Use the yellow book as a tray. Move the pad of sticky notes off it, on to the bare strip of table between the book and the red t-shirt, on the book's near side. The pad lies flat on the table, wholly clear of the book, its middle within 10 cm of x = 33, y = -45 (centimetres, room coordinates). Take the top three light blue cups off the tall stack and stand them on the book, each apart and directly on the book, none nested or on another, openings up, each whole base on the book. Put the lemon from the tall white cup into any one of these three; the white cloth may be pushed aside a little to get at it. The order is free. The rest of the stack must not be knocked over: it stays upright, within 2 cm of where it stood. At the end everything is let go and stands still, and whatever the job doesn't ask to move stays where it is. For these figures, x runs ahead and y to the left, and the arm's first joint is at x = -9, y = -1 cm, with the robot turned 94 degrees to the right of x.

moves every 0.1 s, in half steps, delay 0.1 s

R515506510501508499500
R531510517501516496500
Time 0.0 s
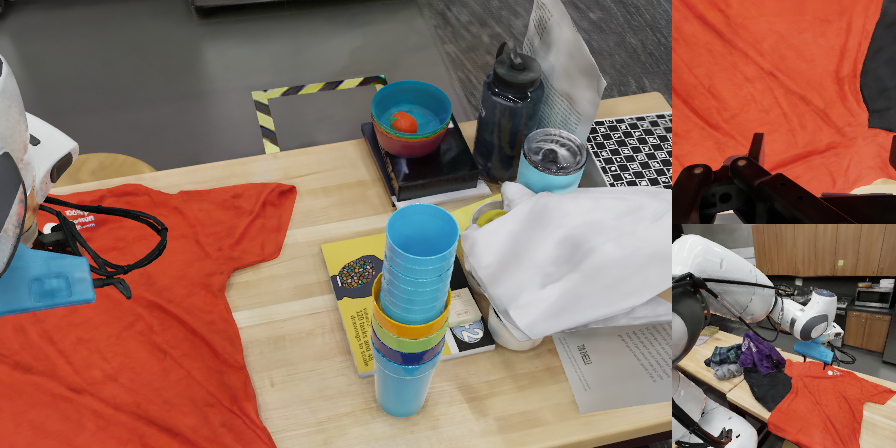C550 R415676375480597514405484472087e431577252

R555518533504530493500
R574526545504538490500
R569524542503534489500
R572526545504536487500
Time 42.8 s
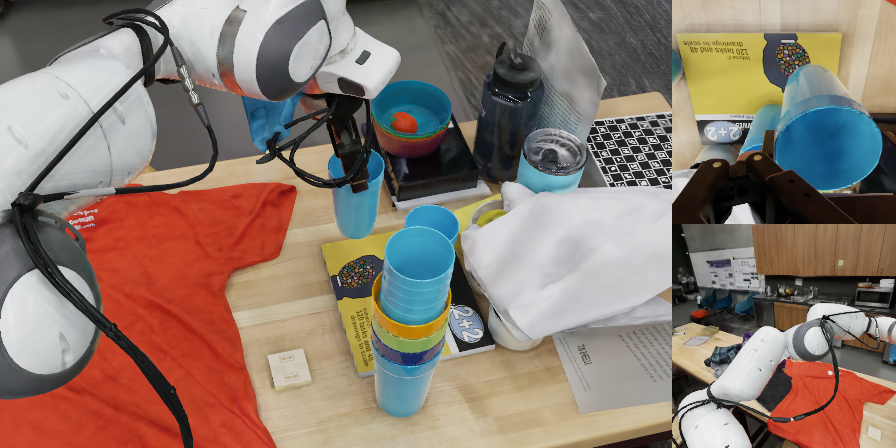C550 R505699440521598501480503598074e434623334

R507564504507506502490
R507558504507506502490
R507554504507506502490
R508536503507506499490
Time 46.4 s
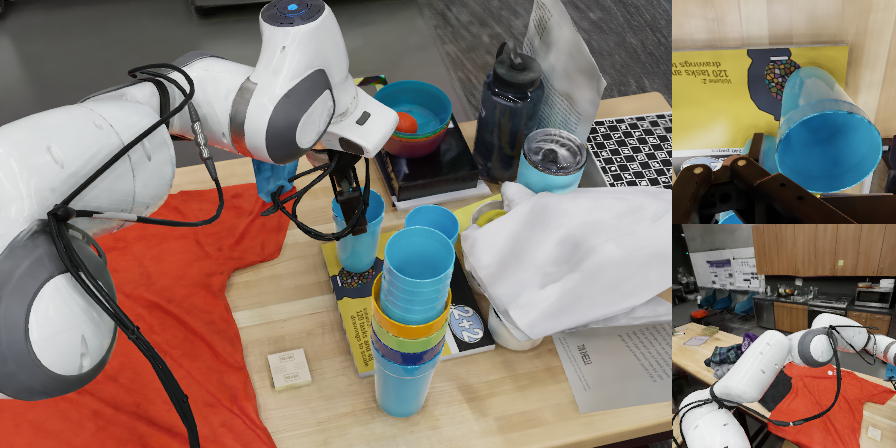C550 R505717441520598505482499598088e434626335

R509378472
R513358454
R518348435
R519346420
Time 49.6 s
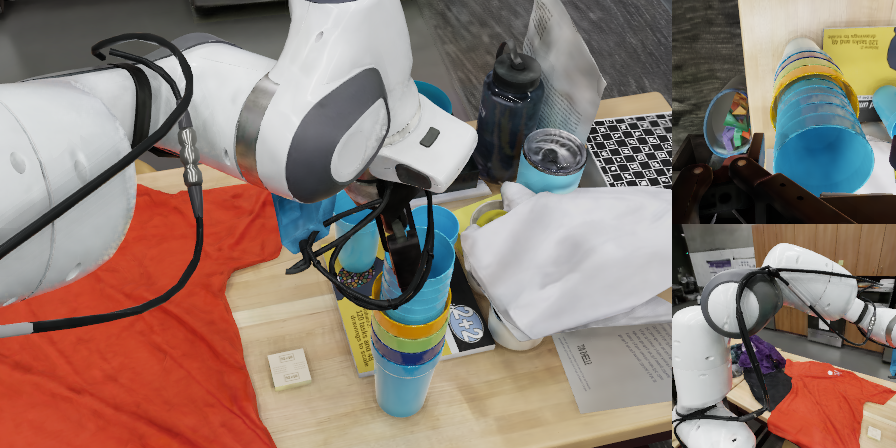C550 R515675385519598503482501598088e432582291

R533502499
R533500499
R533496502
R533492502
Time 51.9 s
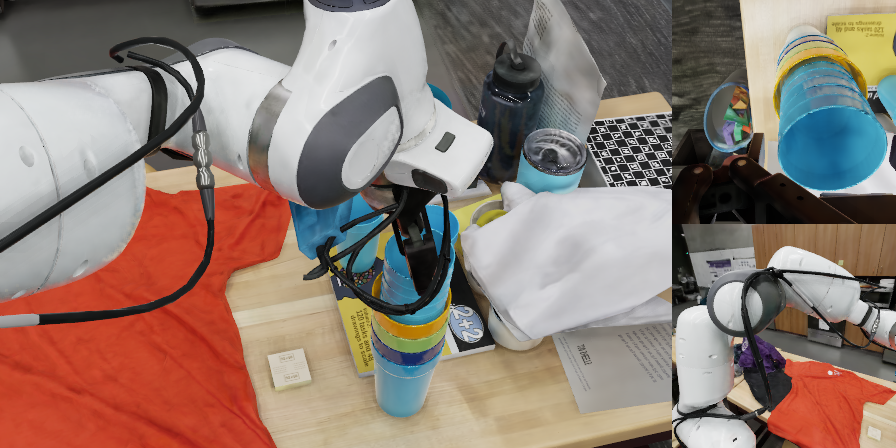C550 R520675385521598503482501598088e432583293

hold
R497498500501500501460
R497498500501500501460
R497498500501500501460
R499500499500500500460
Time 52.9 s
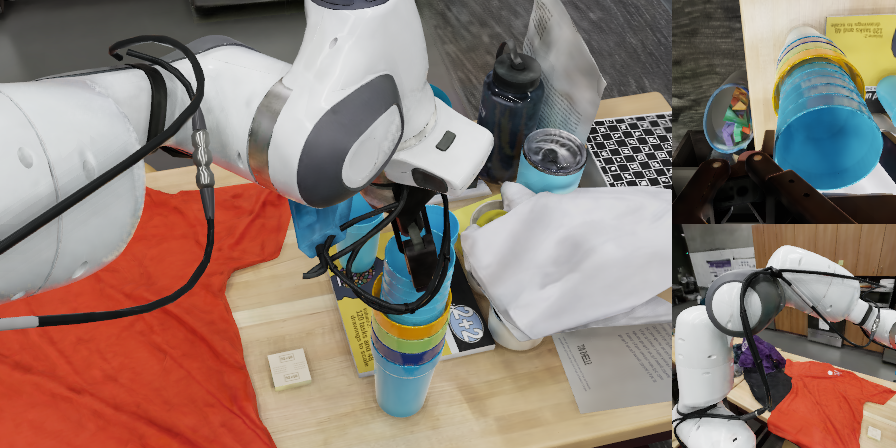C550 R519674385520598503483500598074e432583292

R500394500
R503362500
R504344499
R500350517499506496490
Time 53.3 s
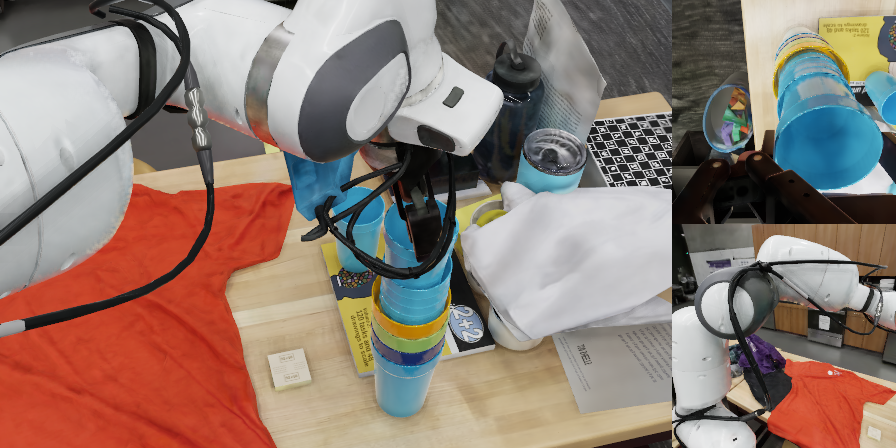C550 R519660385518598504482499598074e433582289

R495364535497512494490
R491416565496520493490
R485462590496528493490
R486500609493534493490
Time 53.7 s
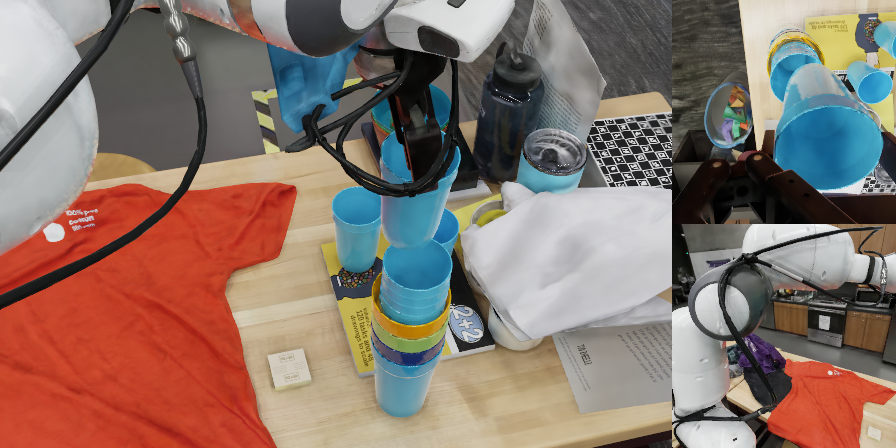C550 R515638390517598506487496599074e432582290

R497520592492530491490
R503536592492532491490
R504544591493536493490
R502544593494540494490
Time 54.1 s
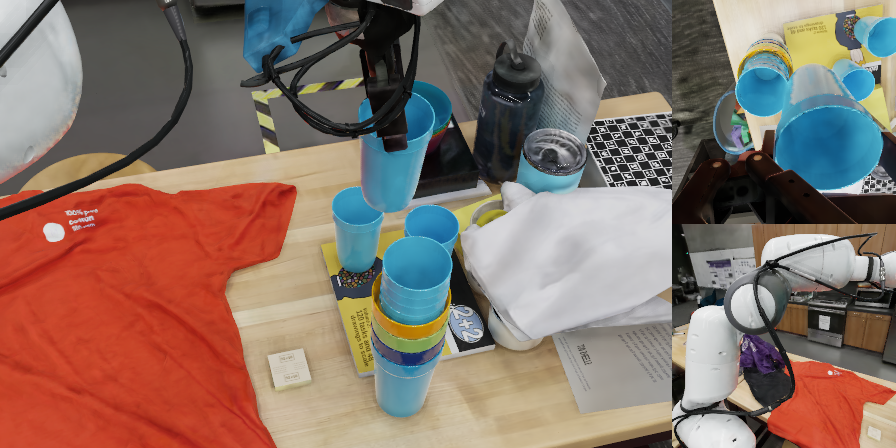C550 R512640400518598502499498600074e431587301

R505562585496542493490
R508580574496542493490
R508594562496542493490
R511604545496540493490
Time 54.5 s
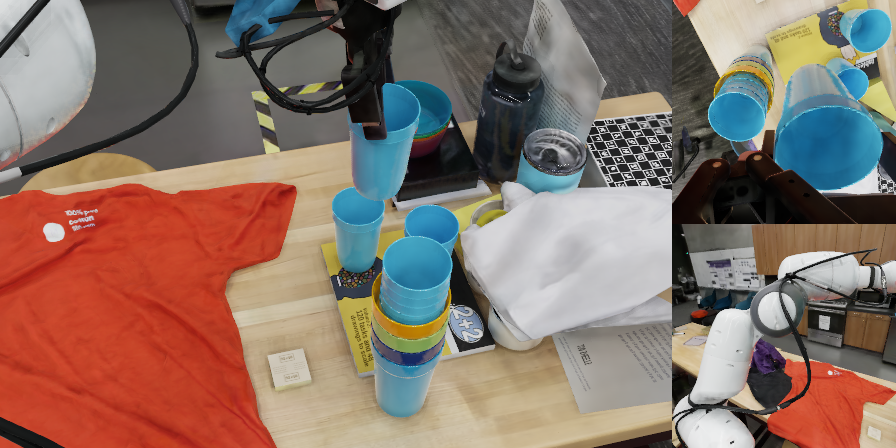C550 R510649411518598497519499598074e431596313

R512606533497538494490
R515608524499536496490
R518586521500528494490
R517590517503528494490
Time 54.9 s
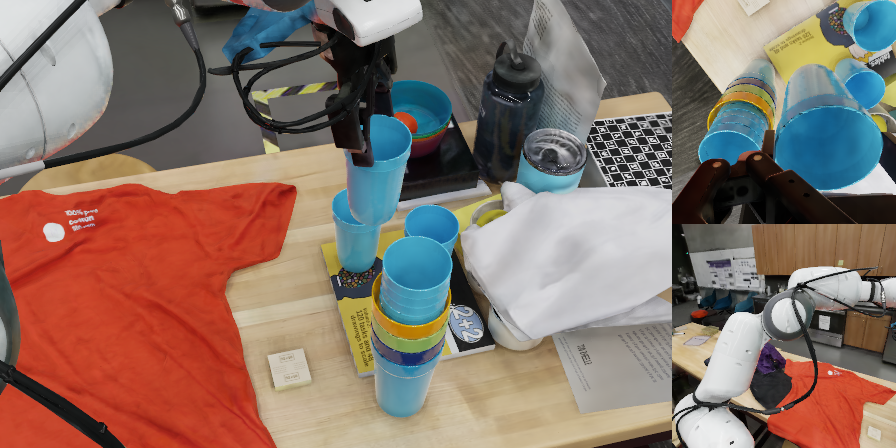C550 R509663413517598491535503594074e431601319

R515596516503528494490
R513608516504530496490
R510592513503524494490
R510596513503516494490
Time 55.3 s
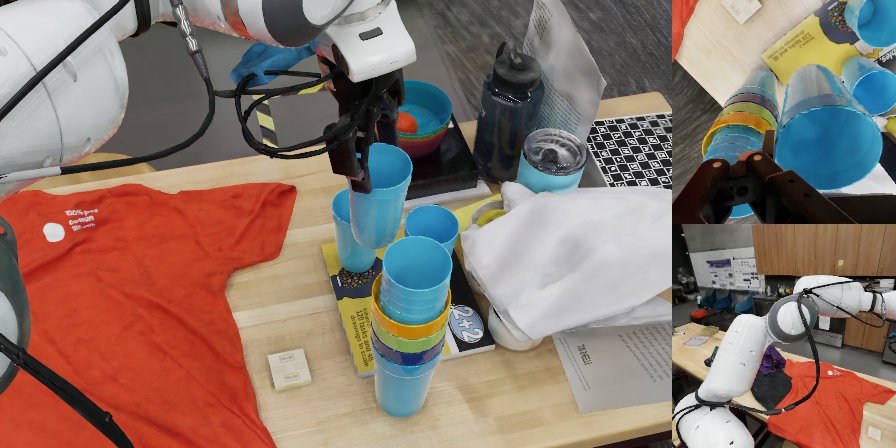C550 R510674414516598489546503589074e431604322

R510600513503510494490
R507610513504508496490
R507594510504506496490
R506596509503506494490
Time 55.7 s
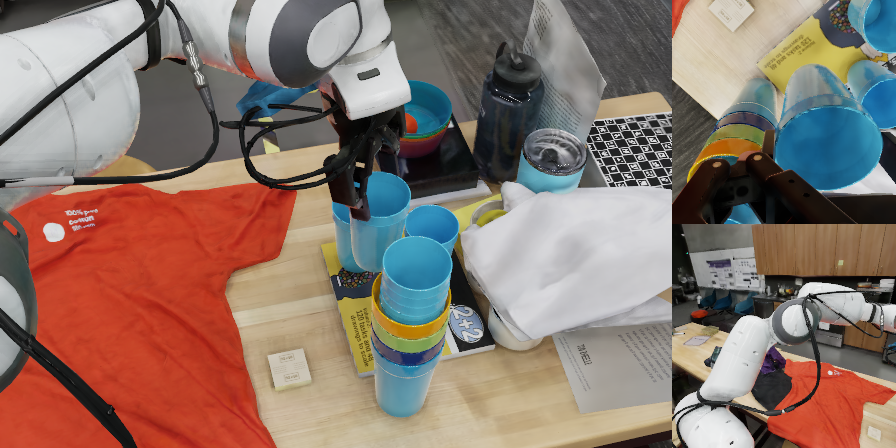C550 R510685414516598489548502588074e430607324

R506598509503504494490
R506608509503504494490
R507592507503504494490
R508590506503504494490
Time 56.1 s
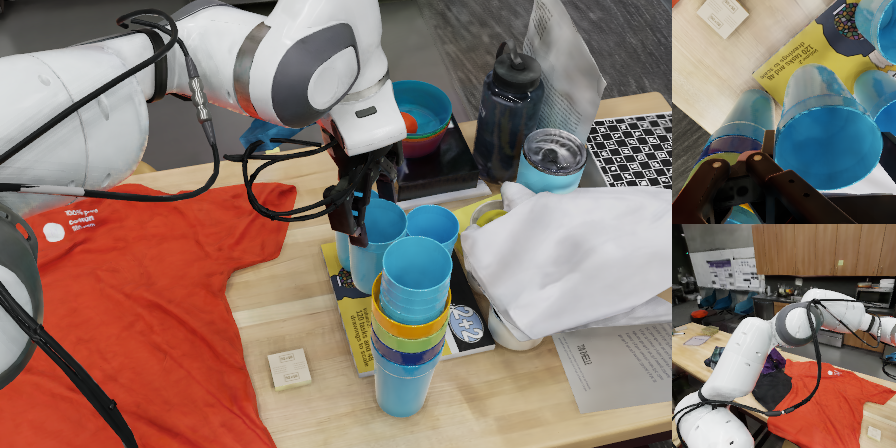C550 R510697414516598489548502588074e429609326

R508582506503504494490
R507578507504504496490
R510572507503504497490
R510554507503504497490
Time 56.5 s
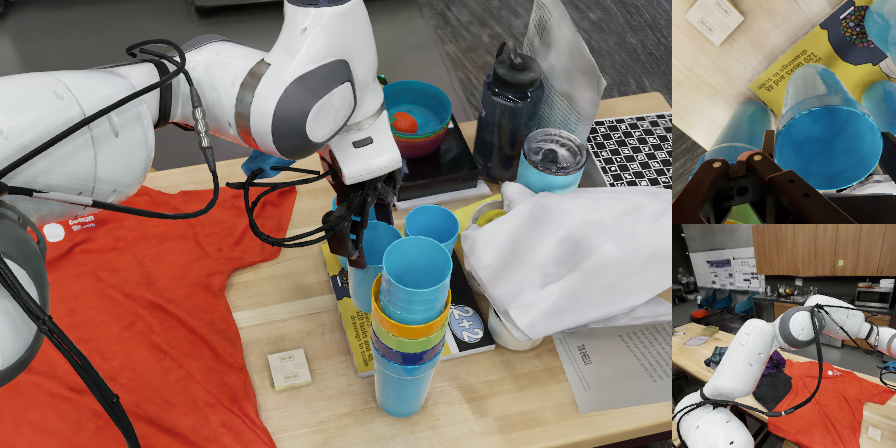C550 R510706414516598488548502588074e429612328

R513548507504504496490
R513544507504504496490
R513544507504504496490
R511544506504504496490
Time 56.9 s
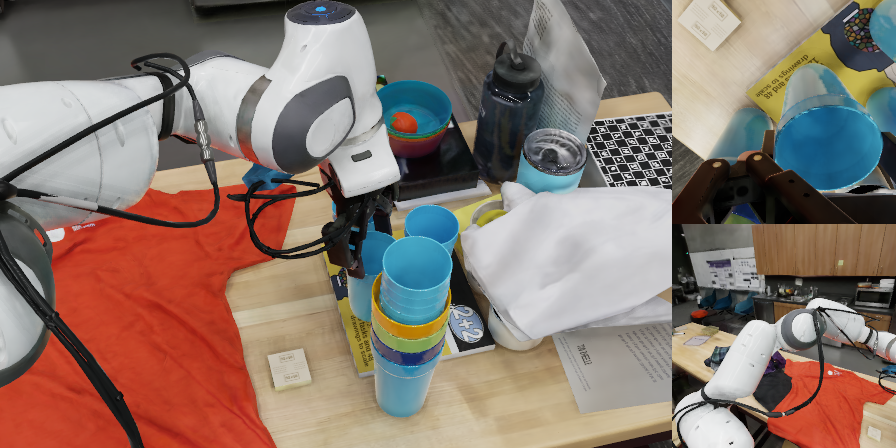C550 R509711414516598488548502588074e429614330

R513538504504504496490
R513538504503504497490
R513538504503504497490
R511540506503504497490
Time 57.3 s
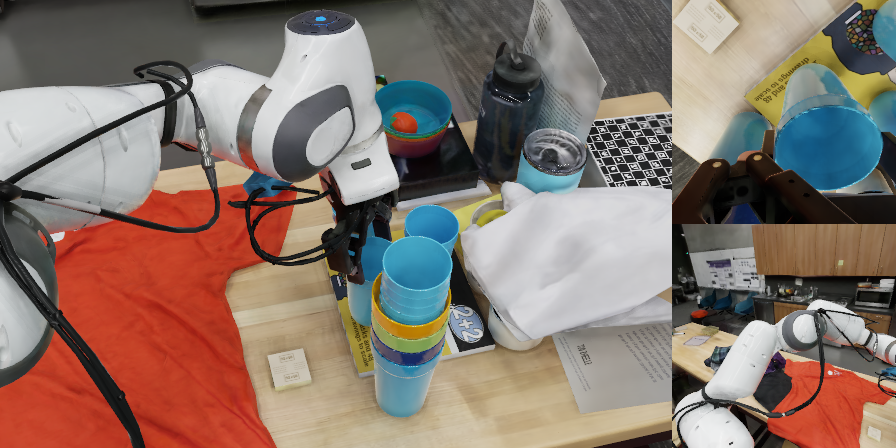C550 R509714414516598488548502587074e429615330

R513536507503504494490
R513532507503504494490
R513526507503504494490
R511524506504504496490
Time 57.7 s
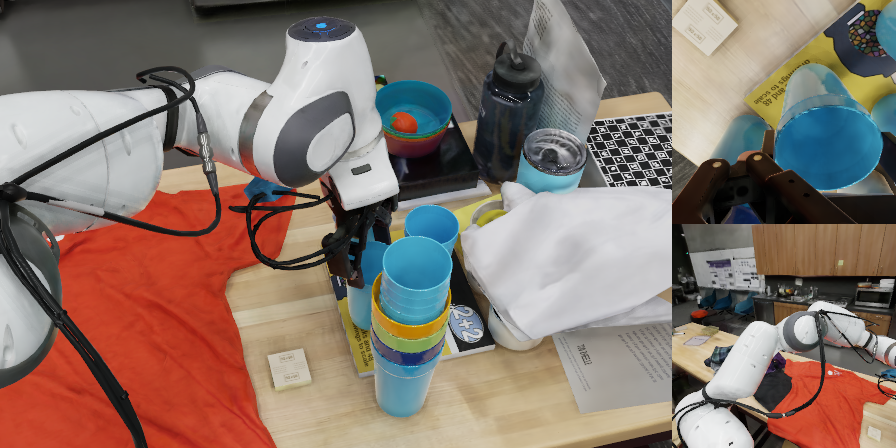C550 R510716414516598488549502587074e429616331

R511522506504504496490
R511522506504504496490
R510520504
R507514502
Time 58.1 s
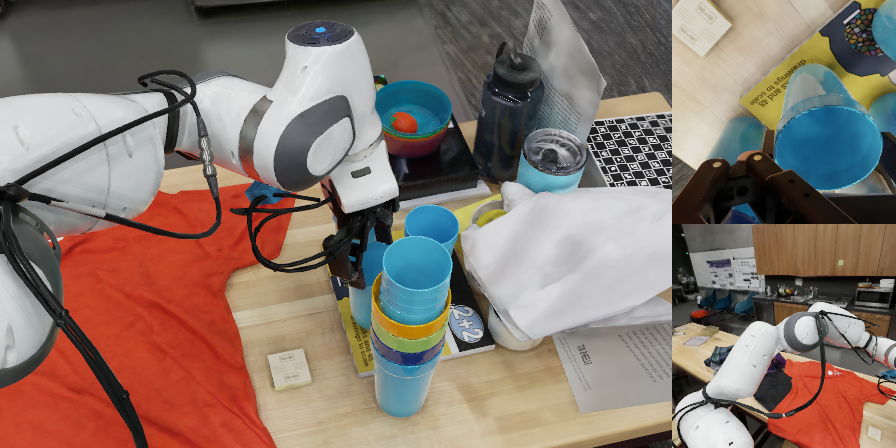C550 R510717415518598489550500587074e429616331

R504508501
hold
hold
R501498501500500500514
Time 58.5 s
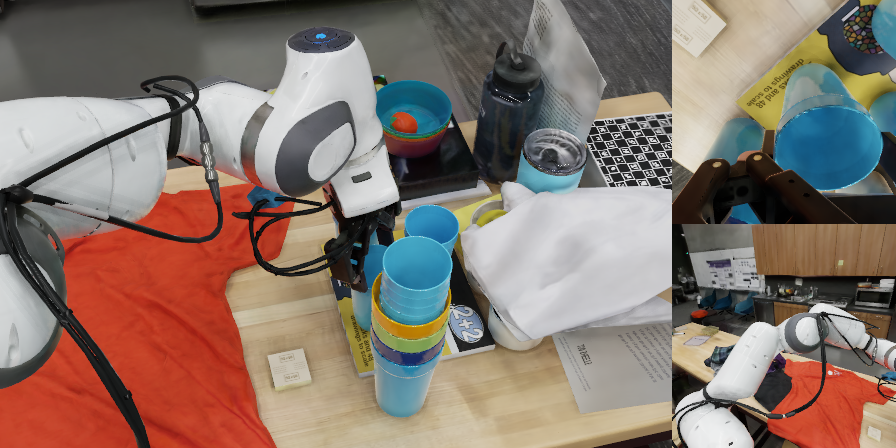C550 R511718415518598490550500587074e430617331

R501496501500500500514
R501482501500500500514
R500468500500500500508
R508446506499492499500
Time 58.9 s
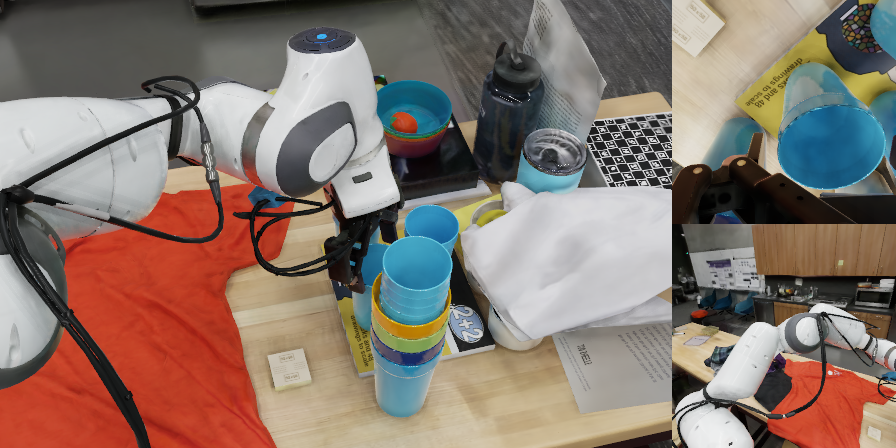C550 R511718415518598490550500586088e430617331

R517424512497486497500
R539418520497472491500
R558422525493458487500
R572436528490450484500
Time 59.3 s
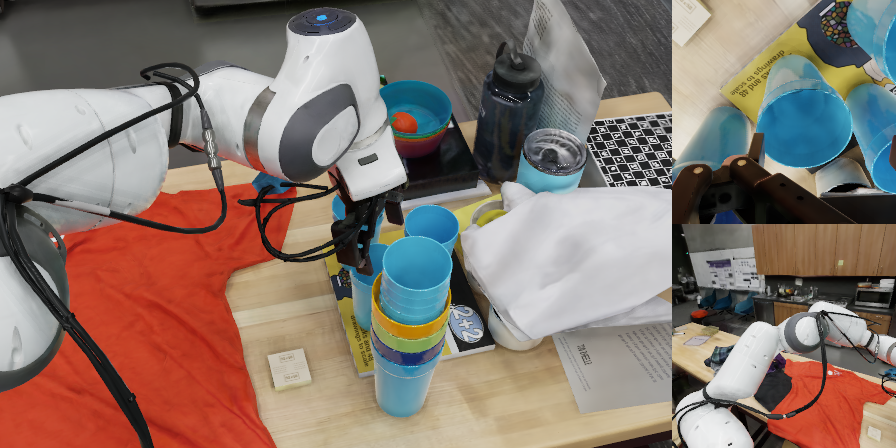C550 R514712419521597493545496589088e431616331

R580448534490444481500
R583464542490442481500
R584478549490440479500
R588492553490440479500
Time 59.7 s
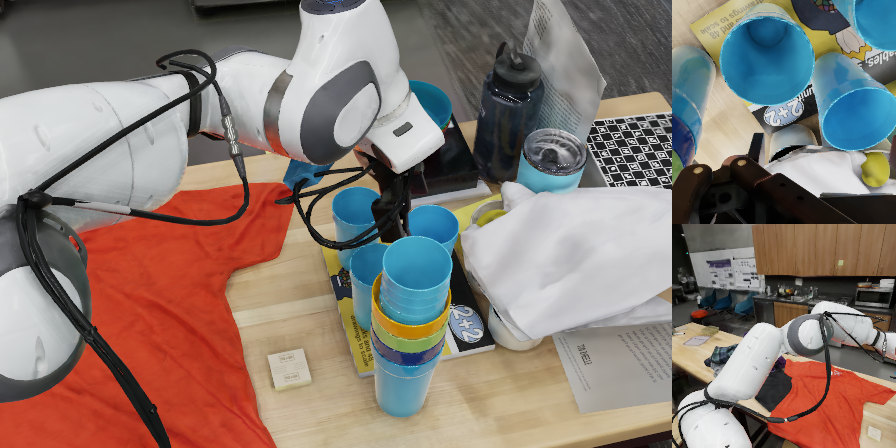C550 R526704425530595500518494598088e436618331

R586502553490444479500
R566504542490456481500
R556506538490462484500
R546504536492464486500
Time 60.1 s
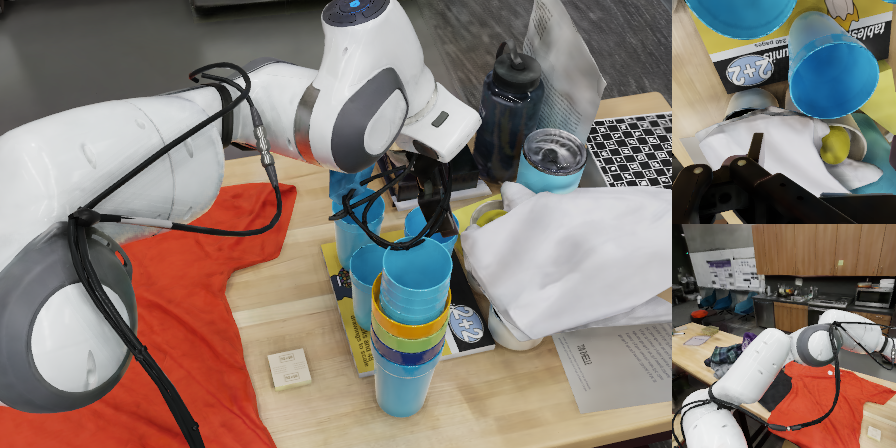C550 R537705430537593506497495600088e441624332

R542502534492466486500
R538500530490470487500
R532500524492474489500
R527498522493478490500
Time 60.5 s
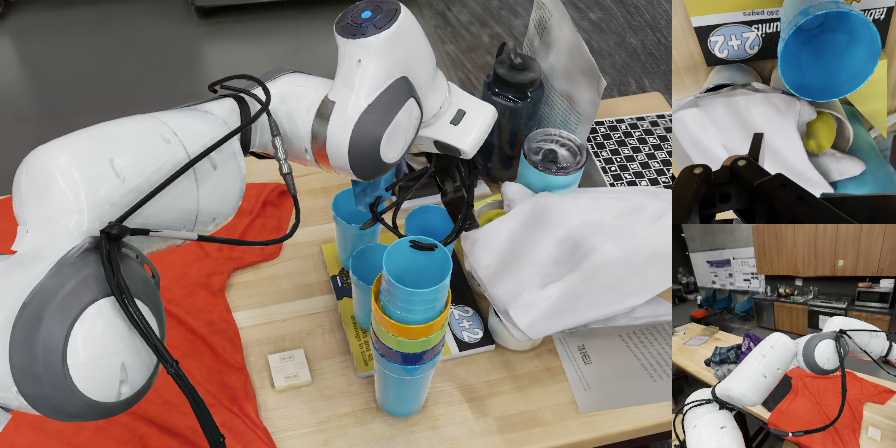C550 R542706434540591510486495599088e445628333

R522498520493480490500
R521498519492480491500
R520498517492480491500
R520500517492480491500
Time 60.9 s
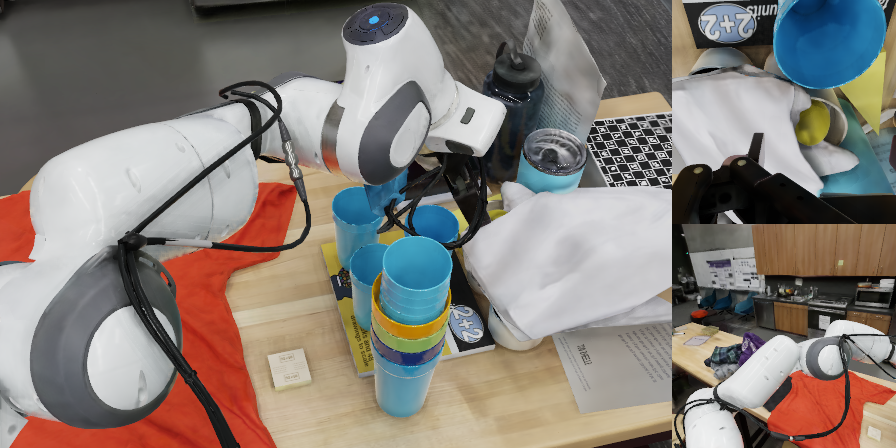C550 R545707436541590512480496598088e447630333

R515498513492484491500
R510498510493486493500
R506496509493488493500
R504494507492490494500
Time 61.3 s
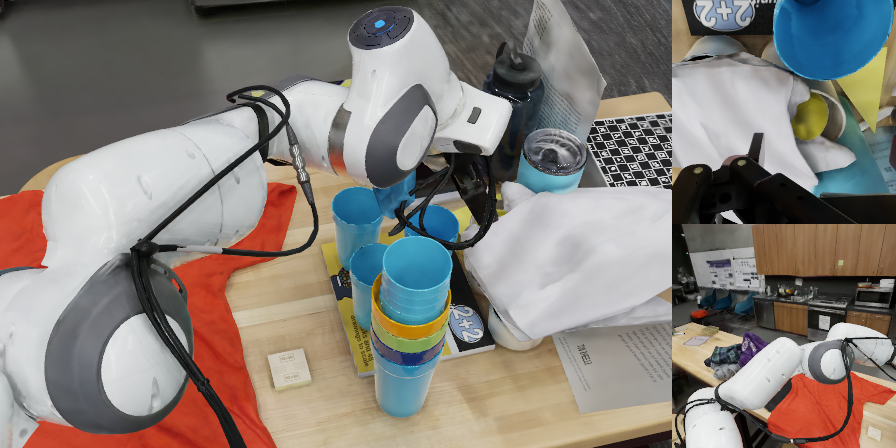C550 R547708437542590514476496597088e448632333

R503494506492492494500
R501494504492492494500
R500498503493494496500
R499500499494496500500
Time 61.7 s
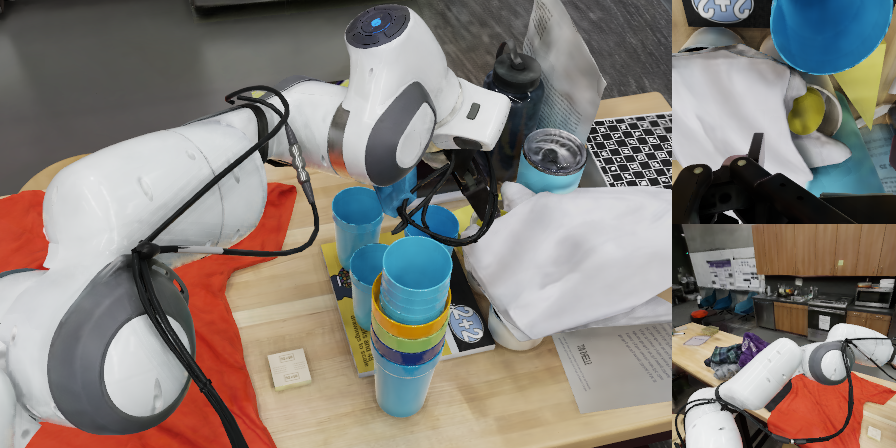C550 R547707438544589514473498596088e449633334

hold
R499498496
hold
hold
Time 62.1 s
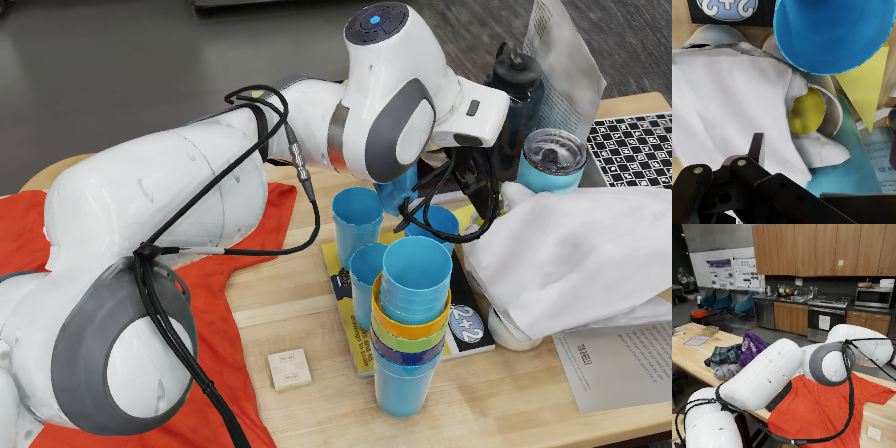C550 R547707438543589512472500596088e449634334

hold
hold
hold
R501506501500500500460
R504512501500500500460
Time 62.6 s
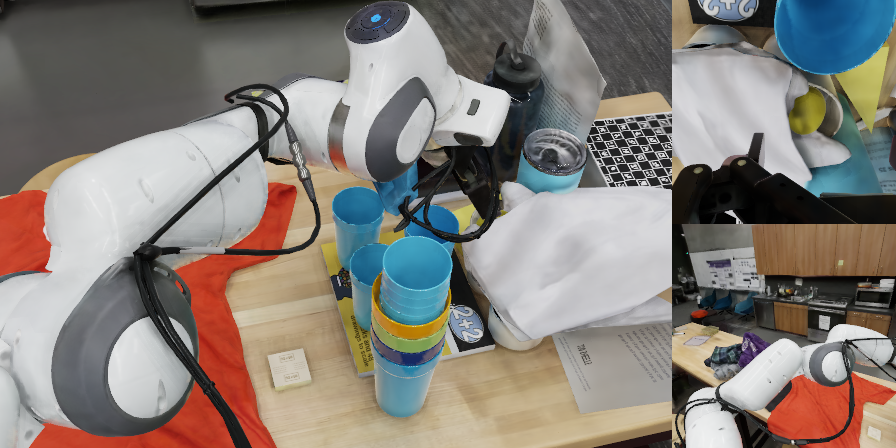C550 R547707438543589512472500596084e449634334

R504514501500500500460
R507516504500500500468
R508516506501500499478
R508514506501500499488
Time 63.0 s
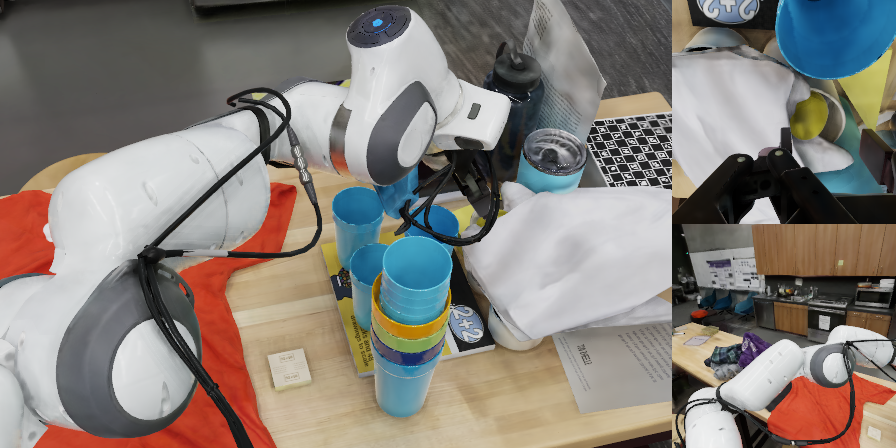C550 R547709437543590512472501596043e450635334

R508516506
R508516509
R508514509
R508514509
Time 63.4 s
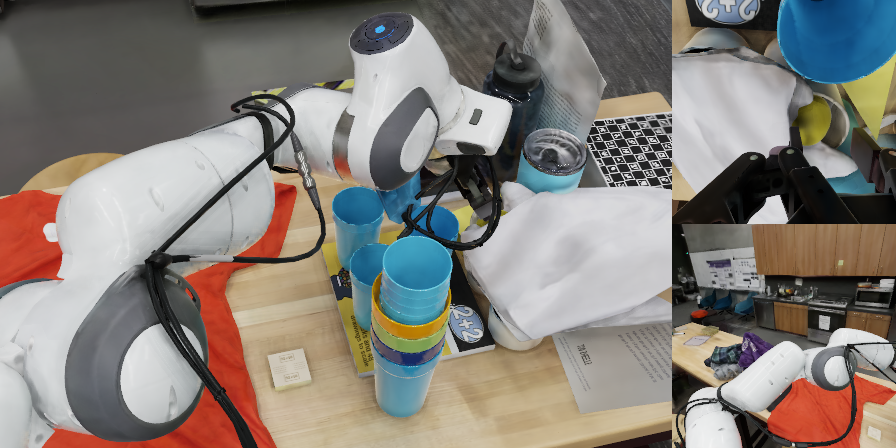C550 R548711437543589512472501596041e451637334

R510516507
R510514507
R510514504
R511514503
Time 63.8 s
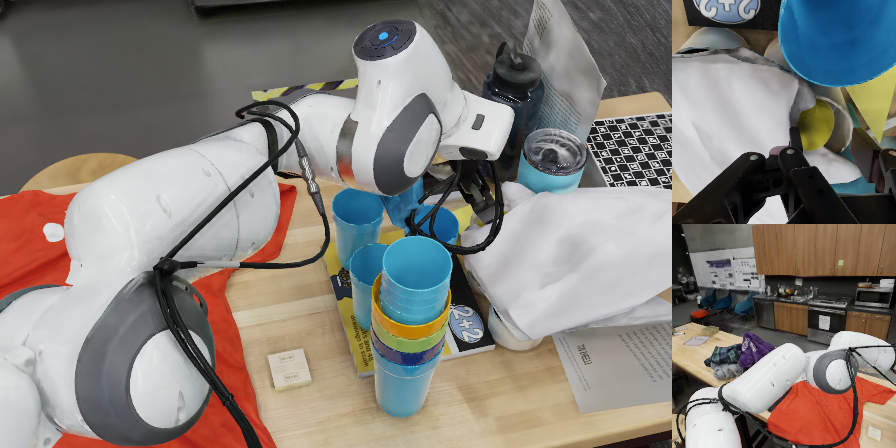C550 R549713437543589511472501596041e452639334

R508512503
R510510502
R508510500
R510510499
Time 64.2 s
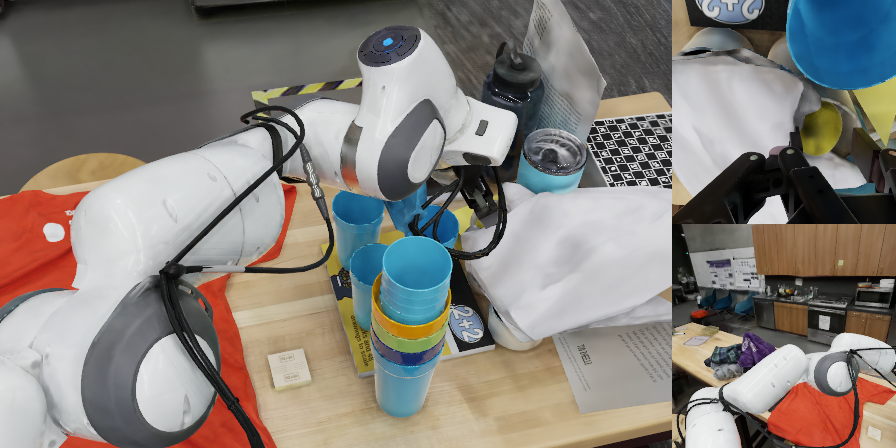C550 R550715436543590511473502596041e452640334

R511512497
R513514499
R513516502
R510518504
